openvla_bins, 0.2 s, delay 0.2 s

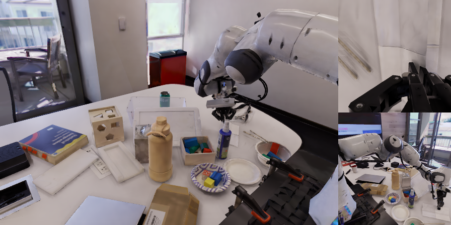R 307 64 1162, 25 90 36, -90 8 44, 8. Camera 639, 2 -88 -47

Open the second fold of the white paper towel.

115 113 126 136 113 144 0
